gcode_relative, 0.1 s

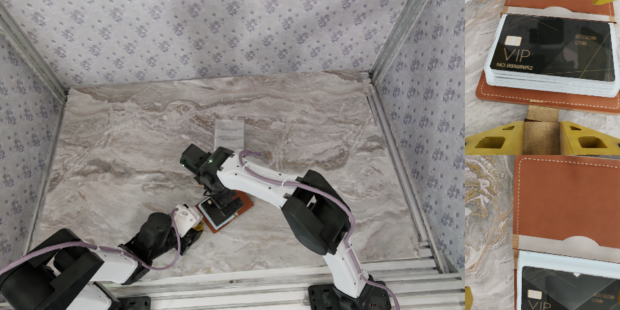R 289 17 49, 11 4 -99, -79 -61 -11, 92. L 220 86 14, 50 -61 -61, -77 -64 1, 20. Camera -40 -20 913, 47 -1 -88, -6 -100 -2

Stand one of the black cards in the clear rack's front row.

T1 G91 G1 X0.2 Y0.3 Z0.0 A0.0 B0.0 C0.0 S92.9
T2 G91 G1 X0.0 Y0.0 Z0.0 A0.0 B0.0 C0.0 S17.0
